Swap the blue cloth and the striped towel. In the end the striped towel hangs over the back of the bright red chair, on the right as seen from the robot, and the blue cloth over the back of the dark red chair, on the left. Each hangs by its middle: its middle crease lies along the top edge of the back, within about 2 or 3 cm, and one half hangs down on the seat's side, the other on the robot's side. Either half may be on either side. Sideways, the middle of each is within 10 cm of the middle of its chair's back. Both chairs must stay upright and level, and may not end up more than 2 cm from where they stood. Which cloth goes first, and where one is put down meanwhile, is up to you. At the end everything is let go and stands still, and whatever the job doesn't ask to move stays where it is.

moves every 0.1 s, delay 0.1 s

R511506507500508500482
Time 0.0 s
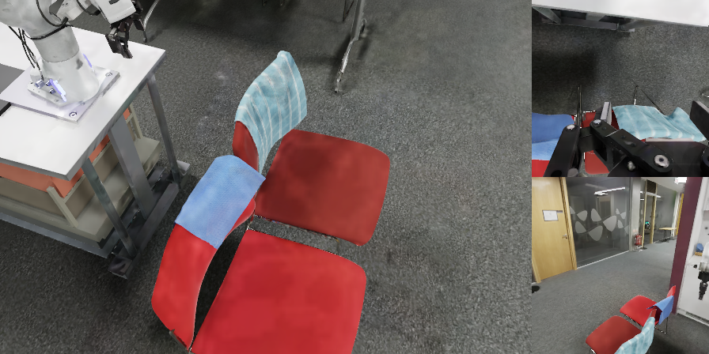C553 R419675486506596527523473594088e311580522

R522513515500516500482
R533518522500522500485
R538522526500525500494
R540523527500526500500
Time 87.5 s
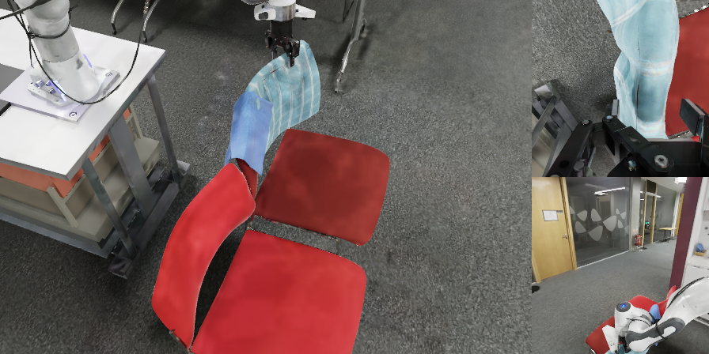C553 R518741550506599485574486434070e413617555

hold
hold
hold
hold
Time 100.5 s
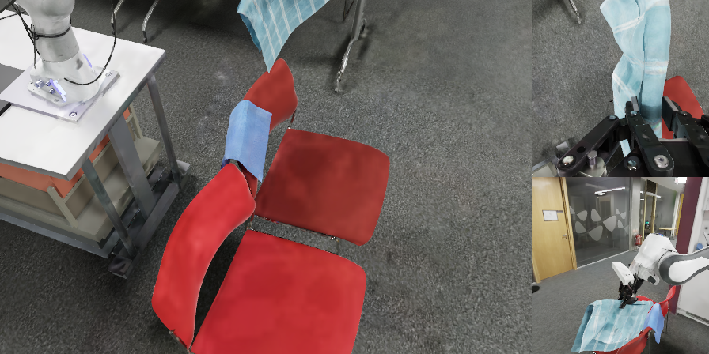C553 R517649566541590518568483428030e377575526

R485451465497500501490
R483471457
R481488452497499500490
R484498462
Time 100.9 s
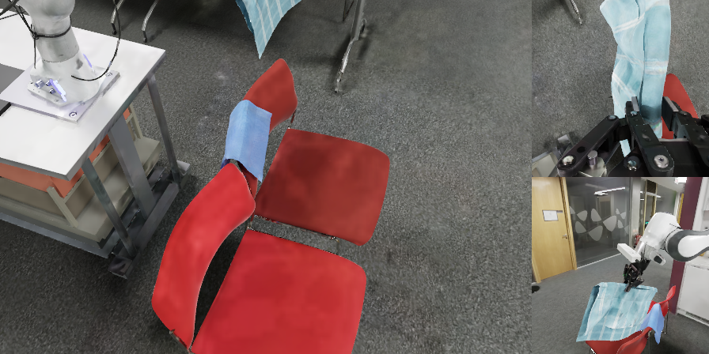C553 R514634557540590518568484429030e372572518

R482502462498498500490
R481502460498497500490
R480501455498496500490
R483500462498497500490
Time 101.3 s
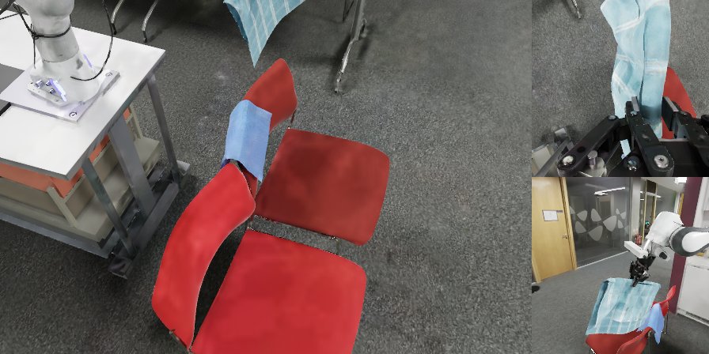C553 R510633546540590518570484430030e367571510

R482499461498497500490
R480500460498496500490
R479501455497496500490
R482501462498497500490
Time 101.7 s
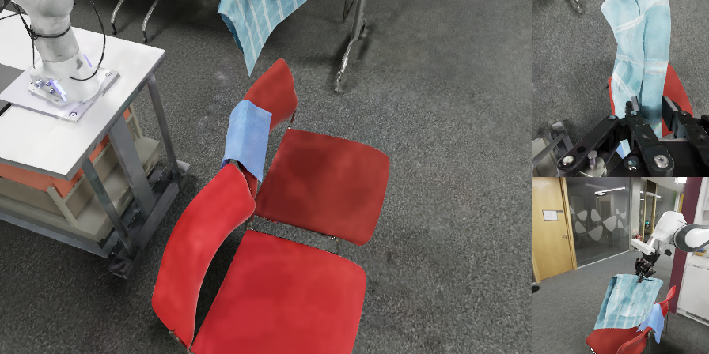C553 R505633535539590520572484432030e362570503

R482501461498497500490
R481501460498496500490
R480501455497496500490
R484502462497497500490
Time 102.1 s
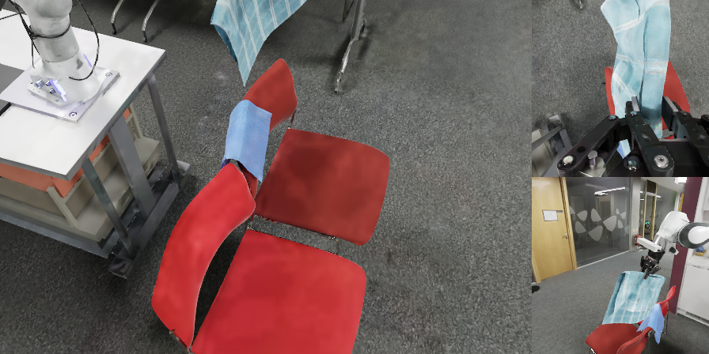C553 R501633524539590521574483435030e357571497

R483501461498497500490
R482502459498496500490
R481502454498496500490e482504486
R484502461498497500490e485503490
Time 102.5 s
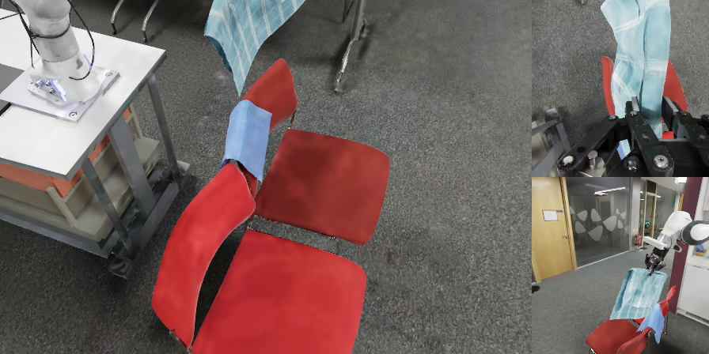C553 R496632513538590522576483437030e352572491

R484502460498497501490
R483502461498497501490
R482502458498497501490
R486503464498498501490
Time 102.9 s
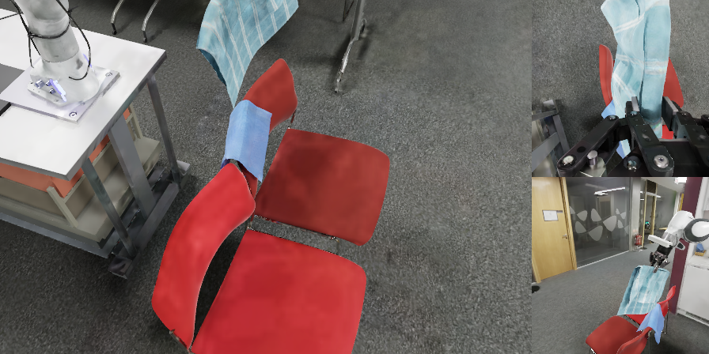C553 R492632501538590523578483440030e347573488

R485503461498497501490
R484503458498497501490
R482503453497497501490
R485503460497498501490
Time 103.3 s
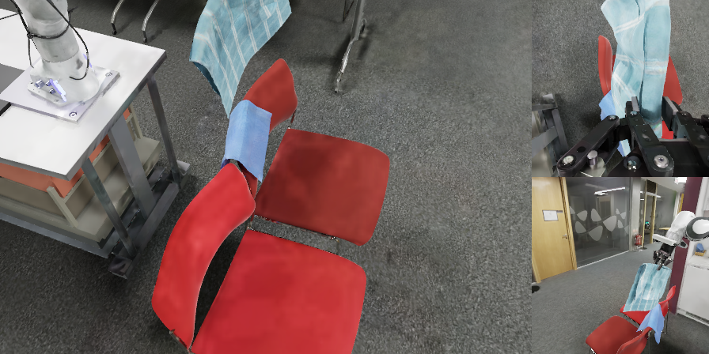C553 R487632491537589525580483442030e344574485

R485501459497497501490
R484501457497497501490
R483502451497497501490e495503495
R487501458497498501490e498501498
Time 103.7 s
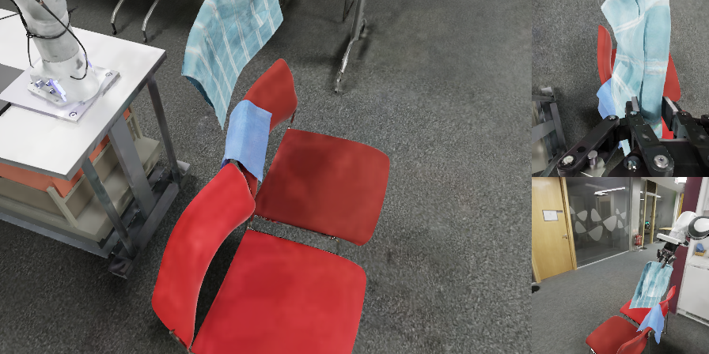C553 R482632480537589526582482445030e340575482

R487500456497498502490
R487499456498497502490
R486499452498497502490
R489499459498498502490
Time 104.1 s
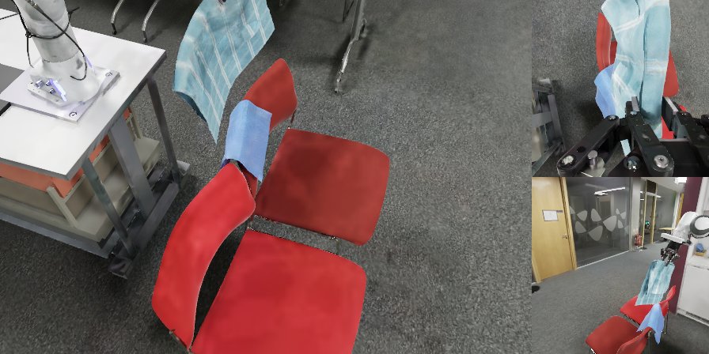C553 R478632468536589527583482448030e338576481

R488498458498498502490
R487498456498498502490
R485498451498497502490
R488499459498498502490e509499499
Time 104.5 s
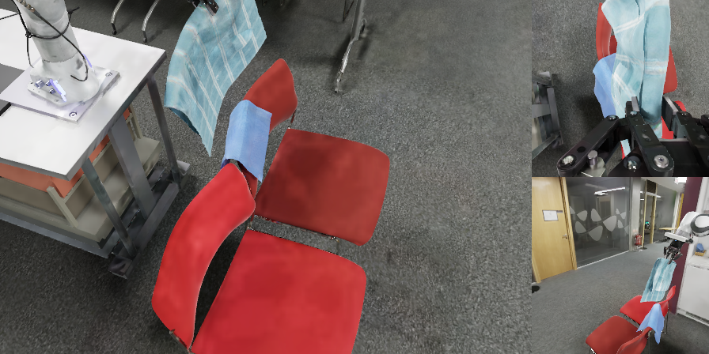C553 R473632457536589528585482450030e337577479

R488498458498498502490e510499499
R488498458498498502490
R487498453498497503490
R491498460498498503490
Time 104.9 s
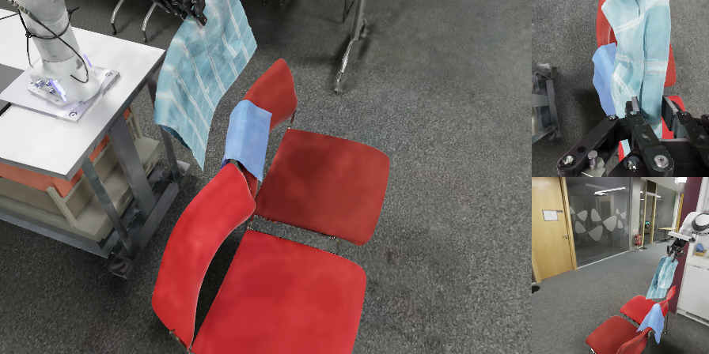C553 R468632446535589529586481453030e336578477

R491498459498498503490
R491498457498498503490
R489499452498498503490
R492498462498499503490
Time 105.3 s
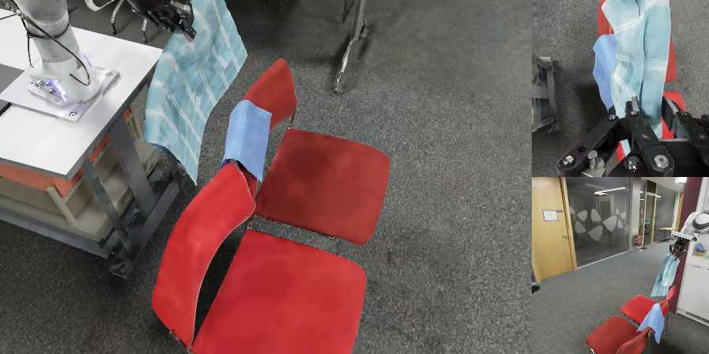C553 R464633435535589531588481456030e337579475

R491499461497499503490
R490500459497498503490
R491500462497498503490
R488502456497498503490e520502491
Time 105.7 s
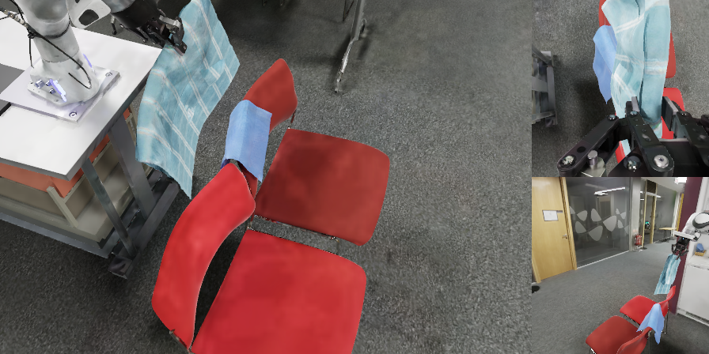C553 R460634425534588532589481458030e339581472

R486502453497498503490e519505487
R488501458497498504490
R487500457497498504490
R488500459496498503490
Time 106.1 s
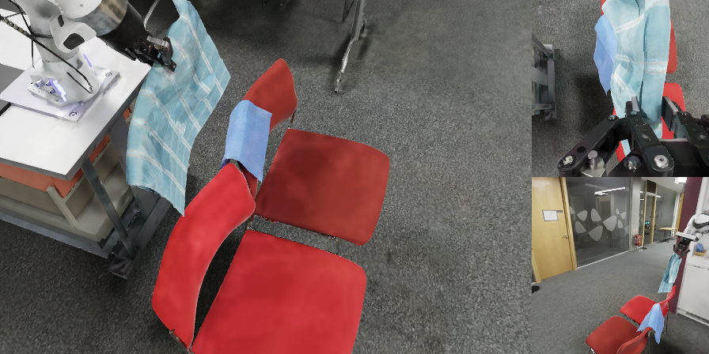C553 R456636414533588533590481461030e341583468

R488500459496498503490
R491500467496499503490
R493500470497499503490
R494499473497499504490
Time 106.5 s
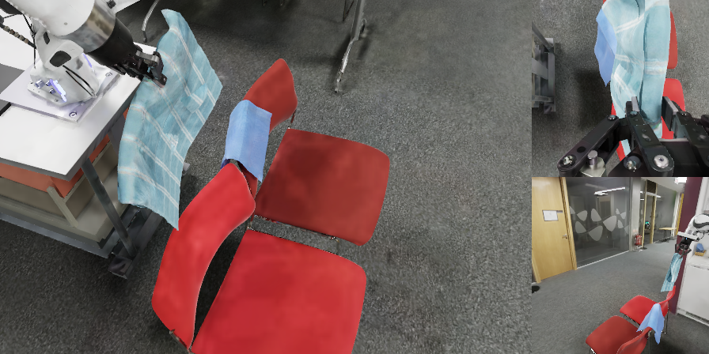C553 R453637406533588534591480463030e343585464

R494499474496500504490
R494499475496500504490
R494499477496500504490
R494498478496500504490
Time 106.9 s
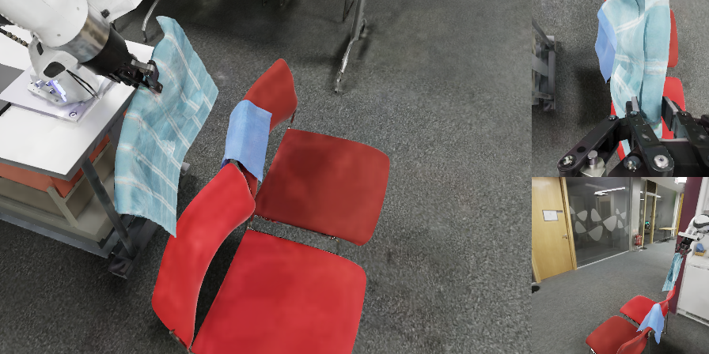C553 R452638401532588535591480464030e344587461

R495498479496500504490
R495498479496500504490
R496498479496500504490
R497498482496501504490
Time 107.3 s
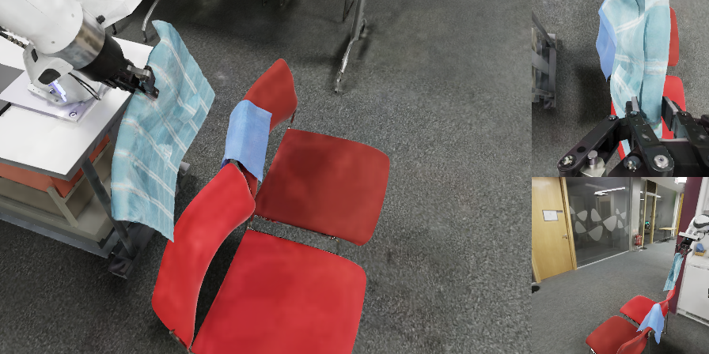C553 R450638398532588535592481465030e344589459

R498498485496501504490
R498498487496501504490
R498497488496501504490
R498497488496501504490
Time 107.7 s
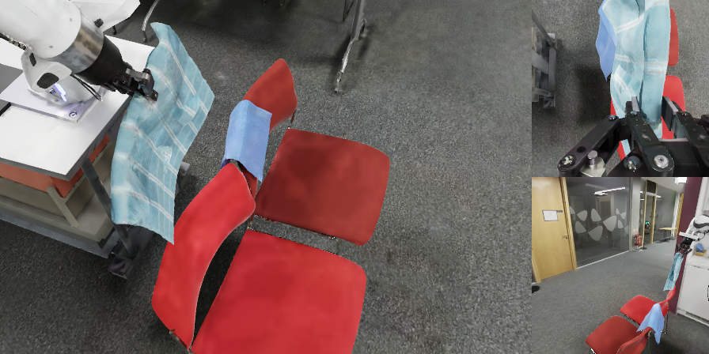C553 R450638397532588535592480466030e345590458

R498497488496501504490
R498497490496501503490
R499498494498501502490
R499499497
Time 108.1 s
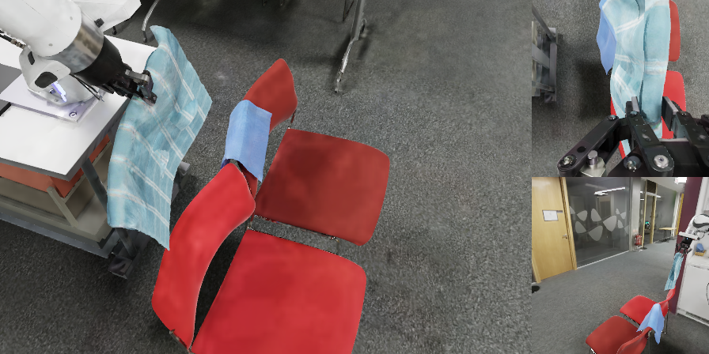C553 R450638395530590533592481466030e346590457

hold
hold
hold
hold
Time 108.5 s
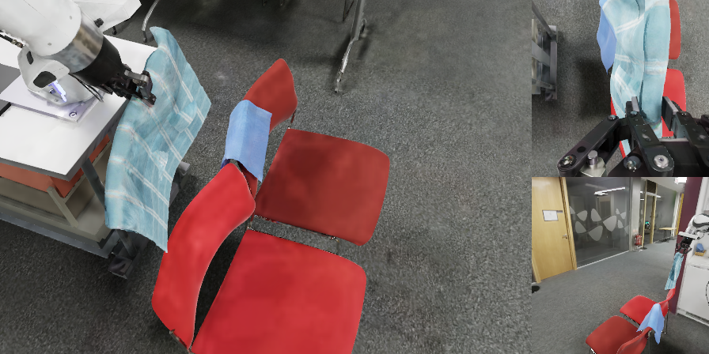C553 R450637394530590532592482466030e347590457

hold
R513504501501501501490
R526508500503500500490
R536514499504499500490
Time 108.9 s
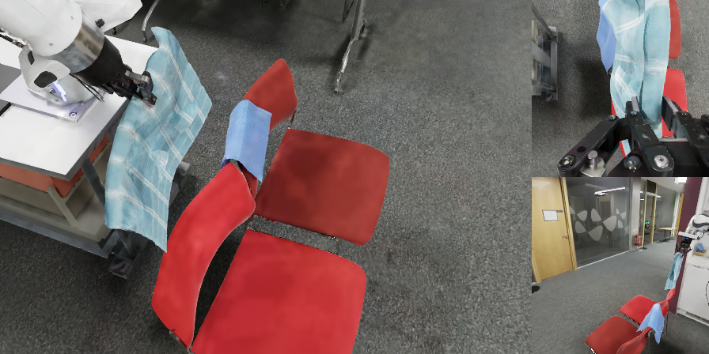C553 R451638394529590532592482465030e348591457

R541519498505499499490
R533528497506499498490
R524535495507499497490
R512540493507499496490
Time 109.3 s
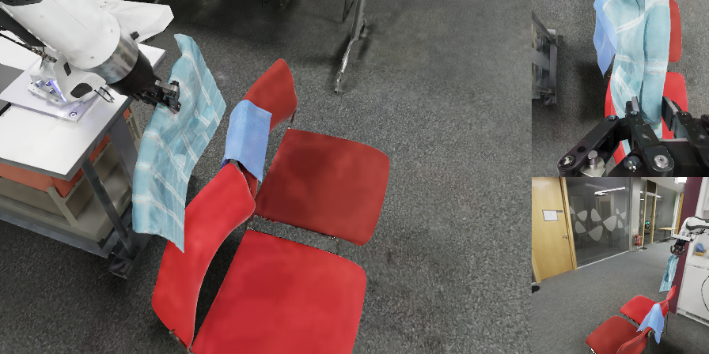C553 R461644395527590535593485466030e355595452

R505542491507500496490
R495535491505500495490
R488529493502500495490
R480520495500499496490
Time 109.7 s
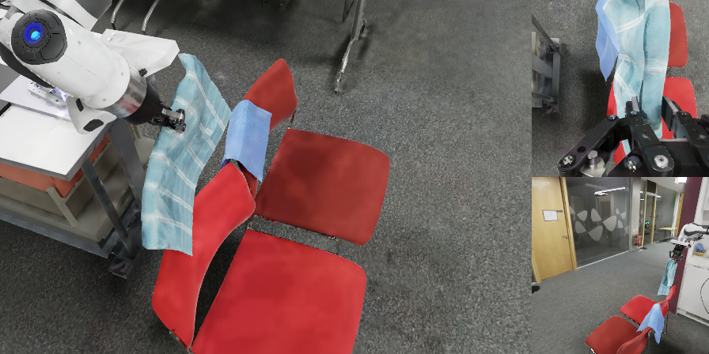C553 R460655393527587542593488464030e355600448

R474514498498498496490
R480508500498498496490
R482504502498498496490
R484503503497498497490
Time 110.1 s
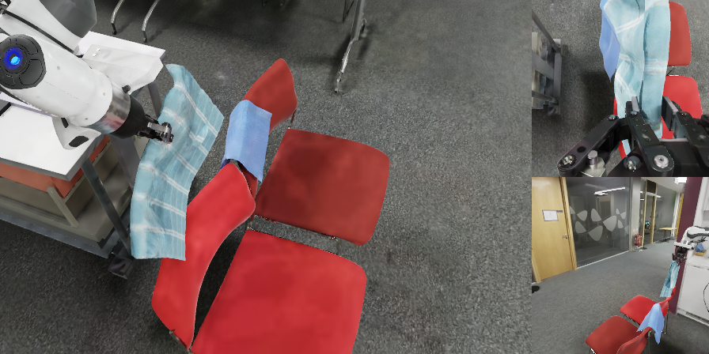C553 R454660391528586543592488464030e350601447

R485502503497498497490
R489501503497498497490
R489501503497499497490
R491501503497499497490
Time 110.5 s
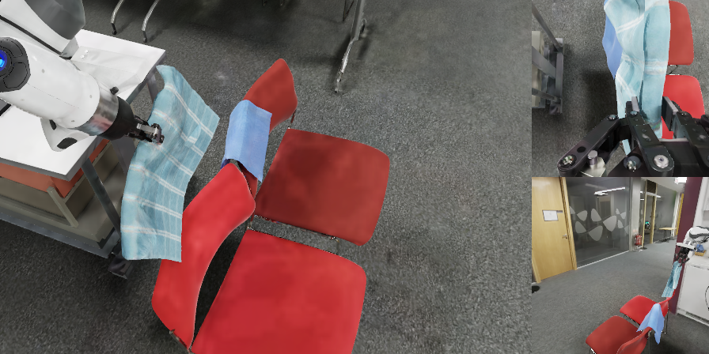C553 R449660391528586543592487464030e347600448

R490501504497499497490
R490501504497498497490
R490501504498498497490
R491501503498498497490
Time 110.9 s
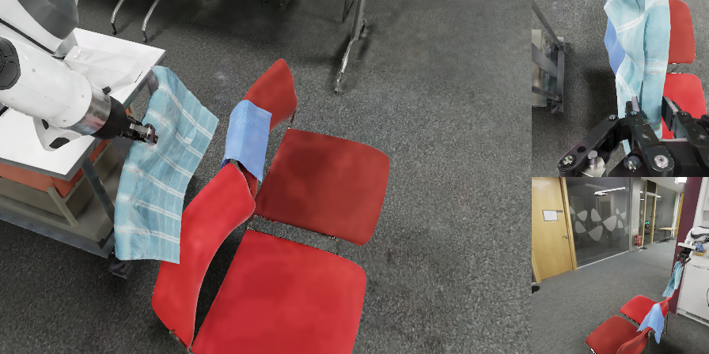C553 R446660391528586542592487464030e345599449

R494501504498498497490
R497500504498498497490
R499500505498499497490
R500500505498499497490
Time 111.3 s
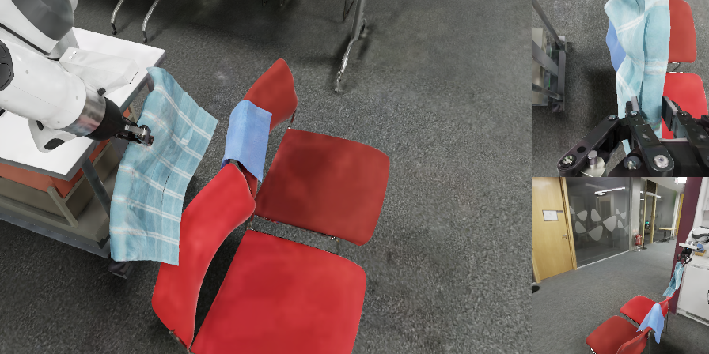C553 R444660391528586542593487464030e343599449

R500500505498499497490
R500499504498499497490
R500499504499499497490
R500499503
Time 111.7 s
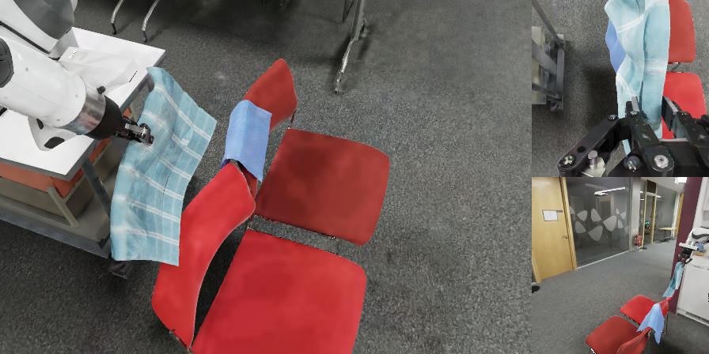C553 R444661391529586541593486465030e343598450

R501499503
R501499502
R502499501
hold
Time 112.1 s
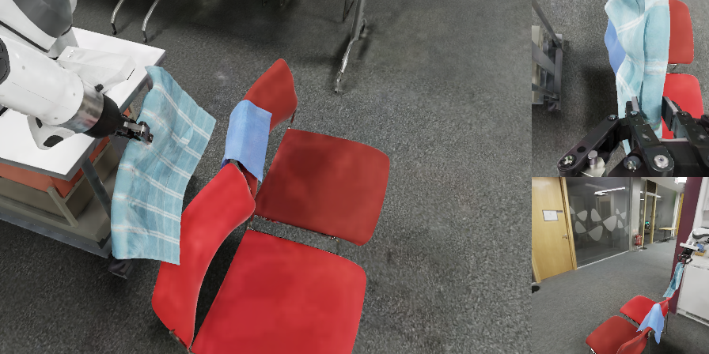C553 R444661392530586541593484466030e342597451

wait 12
R502509499
R503520499
R505529499500501500490
R505537499
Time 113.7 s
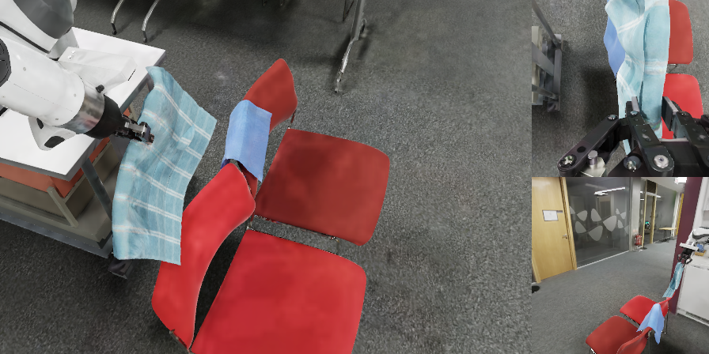C553 R445662392530586541592484465030e342598451

R506541500500501501490
R506542500
R505540500
R503537499
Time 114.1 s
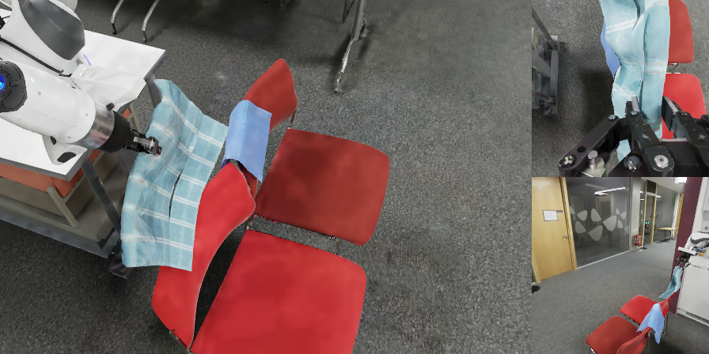C553 R447671392532585542592484463030e342600449

R501529499498500501490
R499525499
R497523499
R496521499497499502490
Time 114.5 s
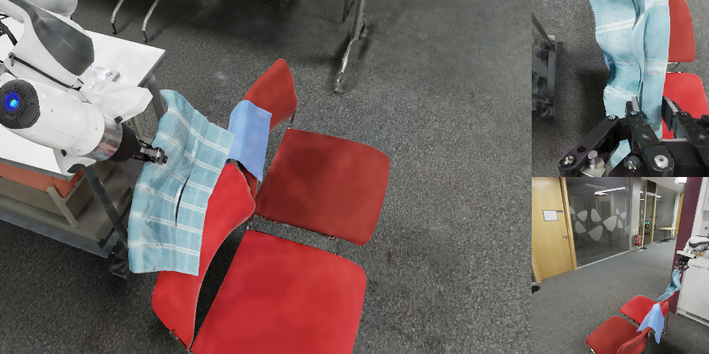C553 R448677392532585542591484463030e342602447

R496518499497499502490
R496517500498499502490
R495517500498499501490
R495518499498498501490
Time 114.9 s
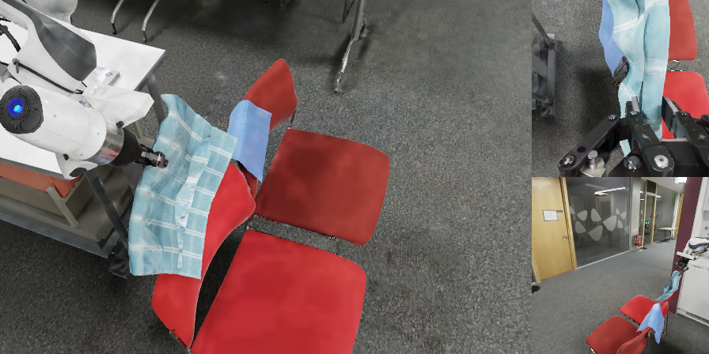C553 R448680392532585542591484462030e342603447

R495519499498498501490
R496517499498498501490
R497514500498499501490
R497513499497499501490
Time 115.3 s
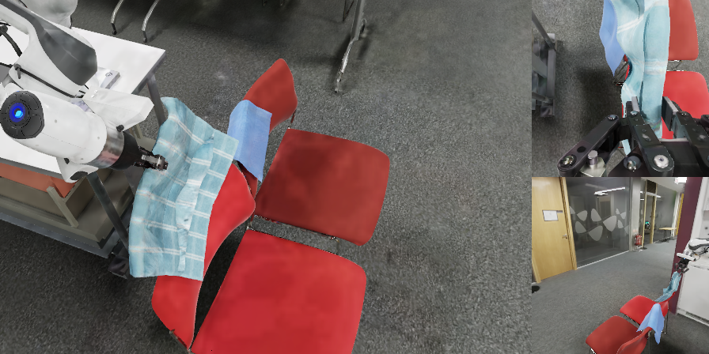C553 R448682392532585542591484463030e342603446

R497513499497499501490
R497513499497499501490
R496513499498499502490
R496512499498499502490
R495512498
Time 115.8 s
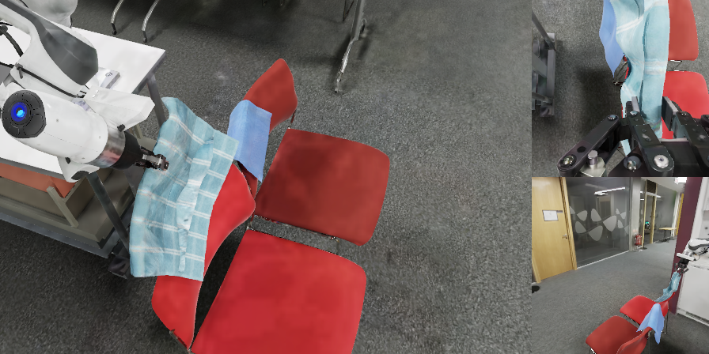C553 R448682392532585542591484463030e342603446

R495512498
R493502498498498501490
R492492498498498501490
R489482498498497501490
R487473498498497502490
R484467500498497502490
R481464501499498503490
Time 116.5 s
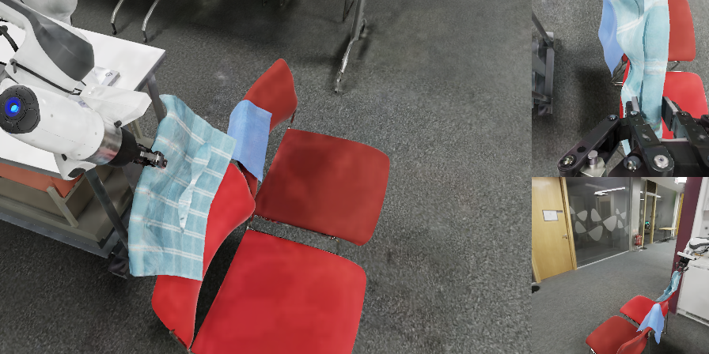C553 R447679392533585542592482464030e341602447

R479464502499498503490
R478464503500498503490
R477470504
R477476505
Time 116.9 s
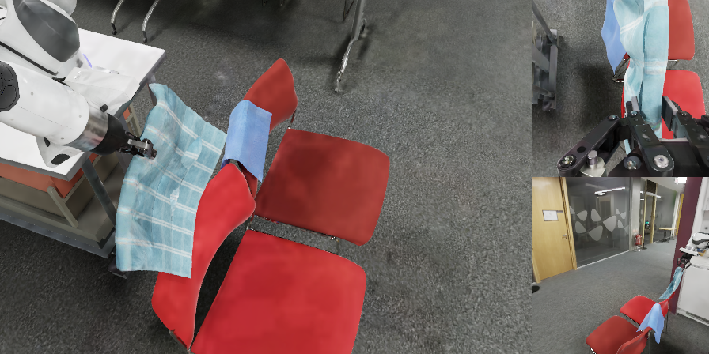C553 R443670390531586540592483465030e339600449

R478482505
R482487506
R484491507
R485493507
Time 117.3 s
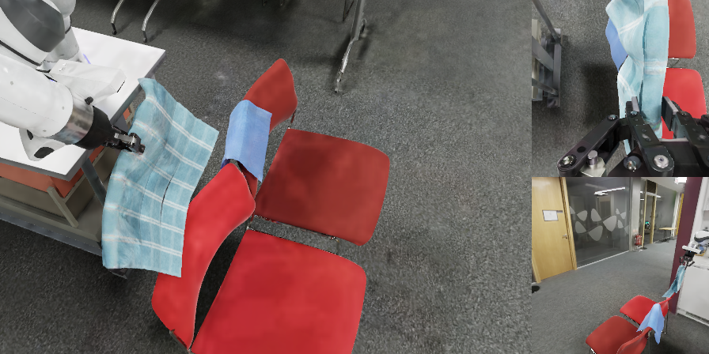C553 R439666390531586540592483465030e338598451

R485494508
R484494509
R484494509
R485495510
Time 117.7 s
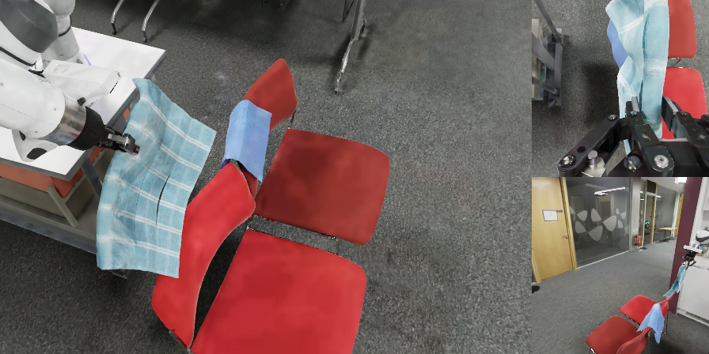C553 R436666389531586540592483465030e336598452

R487495510
R490495511
R492495511
R493496511
